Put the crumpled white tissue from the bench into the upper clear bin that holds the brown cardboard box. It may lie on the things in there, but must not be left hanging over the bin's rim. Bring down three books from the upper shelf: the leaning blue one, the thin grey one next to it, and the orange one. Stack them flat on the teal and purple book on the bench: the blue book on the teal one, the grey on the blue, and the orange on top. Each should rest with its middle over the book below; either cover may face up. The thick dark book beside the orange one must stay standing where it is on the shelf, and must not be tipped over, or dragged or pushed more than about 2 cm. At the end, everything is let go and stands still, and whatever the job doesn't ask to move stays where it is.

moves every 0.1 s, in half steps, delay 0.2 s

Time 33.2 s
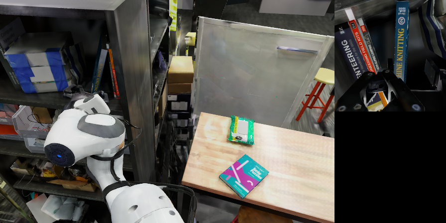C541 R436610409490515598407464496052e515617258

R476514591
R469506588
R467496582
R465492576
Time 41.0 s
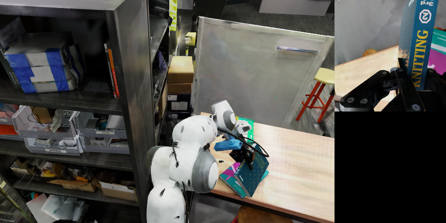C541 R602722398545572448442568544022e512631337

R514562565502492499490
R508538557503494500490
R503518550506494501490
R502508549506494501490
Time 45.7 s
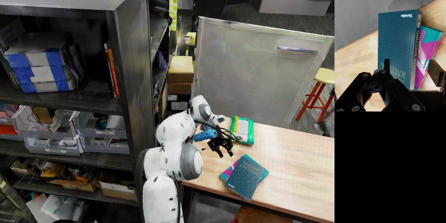C541 R581727422551569449442571539061e504644349

R449360443517466490500
R449362449520464490500
R448360451522464489500
R447352450522464489500
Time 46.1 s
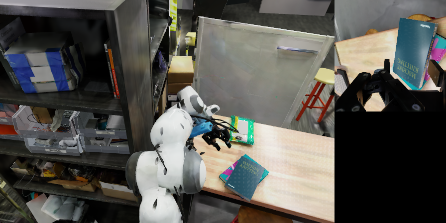C541 R572703414561569461440573533061e503626328

R445342451522462489500
R444334452523462488500
R442328453526460488500
R443324455526460485500
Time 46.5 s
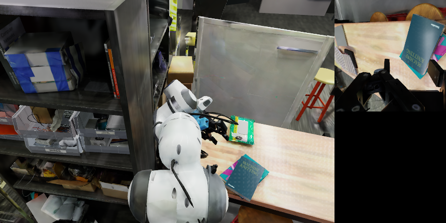C541 R565685409569568474438573527061e510616308

R445322454526460485500
R442326456524460485500
R439330459522458483500
R431338465523458480500
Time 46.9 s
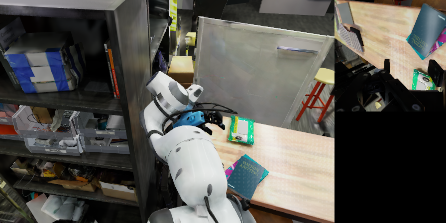C541 R556661402575566494436574523061e521613287

R422344466523458480500
R410352470524458479500
R404358472524458479500
R394366475526458478500
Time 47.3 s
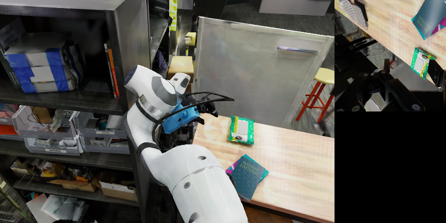C541 R542636396577561519436575516061e527616272

R386372478526458478500
R374382482526458478500
R365388487526456478500
R352396494528454477495
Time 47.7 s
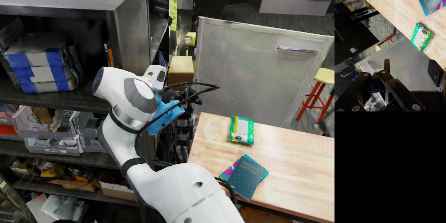C541 R527621392575554538438577512061e530618266

R345400497530454477495
R340404498530454477494
R338406497529454478500
R336406498529454478500
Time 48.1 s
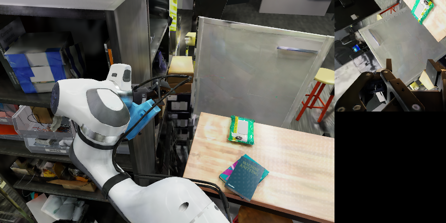C541 R504609390568543559442581507056e530618263

R333406498529456478500
R328406502529456478500
R324406505529456478500
R330408520527460480495
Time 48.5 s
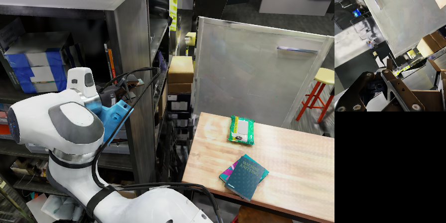C541 R477597388552528580448585504055e529618263

R339408536524464482495
R364412565518472484500
R385416589515478486500
R413422623513486490500
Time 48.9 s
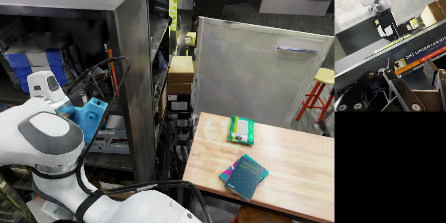C541 R455588388536515592454589504050e526617265

R436428648510492493500
R456436658508498494500
R468438660508500494500
R481450637508500494500
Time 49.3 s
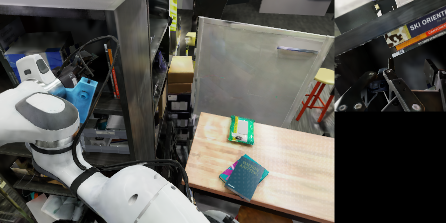C541 R445582402529511595456590503050e519614273

R493462618508500494500
R501472592508500494500
R507478575508500494500
R503478558508498494500
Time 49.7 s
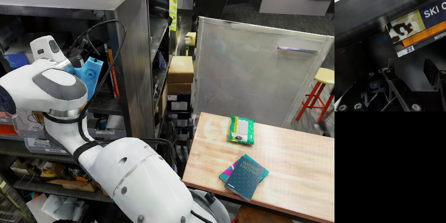C541 R444580420529511595456590503050e511613283

R499478546509498496500
R495478536509498496500
R490476530509498496500
R486476525508498494500
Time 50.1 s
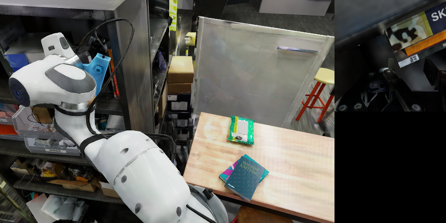C541 R448582428529512595456590503050e509613286

R487476522508498494500
R487474522509498496500
R486474521509498496500
R486474521509500496500
R489478518508500497500
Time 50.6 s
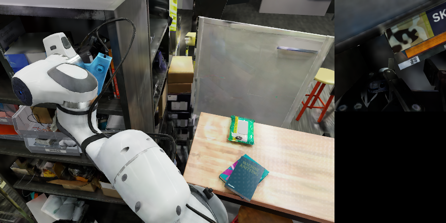C541 R448582429529511595457590503050e509613286

R489486516
R492490509
R496494501
R499498496
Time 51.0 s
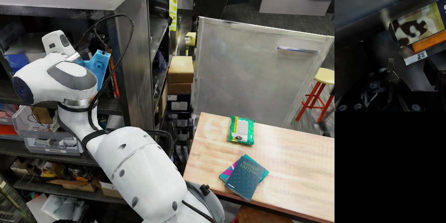C541 R447579431529508595459591505050e508613288

R501500494
R504502495
R504502495
R505502496
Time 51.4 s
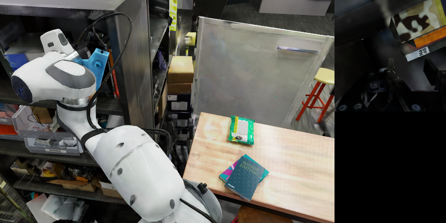C541 R446578432529507596459591506050e507613289

R505502496
R505502496
R504502495
R504502495
R503506498
R502508503
R504514502
R504522502
R506526501
R506526498
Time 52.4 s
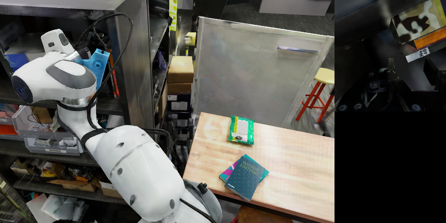C541 R446579432529507595458591506050e507613289

R508524497
R509524496
R510522493
R508522491
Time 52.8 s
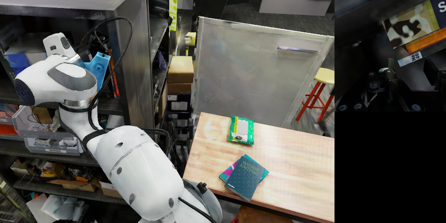C541 R446581433530507595458591506050e507613289

R507520490
R507520490
R500522490
R493524490
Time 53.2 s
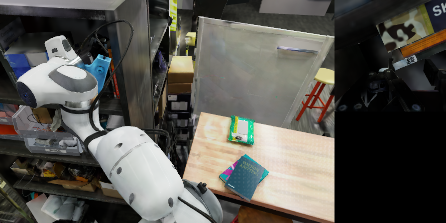C541 R447583433530506595458591507050e507613288

R480524493
R469524496
R454524499
R446522505
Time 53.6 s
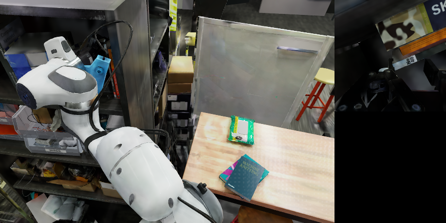C541 R446583433530506595458591508050e507613288

R446514511
R446506518
R452494519
R457480520496500505500
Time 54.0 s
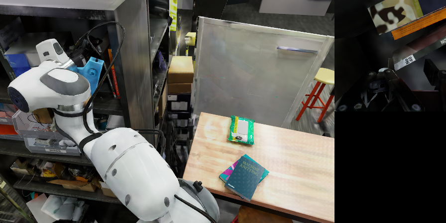C541 R440584431528505596459591507050e505613289

R468484517498498521500
R475494514499494536500
R484522515499492548500
R488544517500492553500
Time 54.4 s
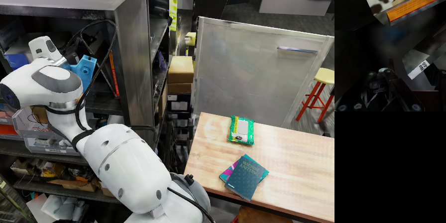C541 R435582432528505596455589508050e502613292

R497564520499492556490
R506580521498494554490
R514594519497494552483
R522598516497496550491
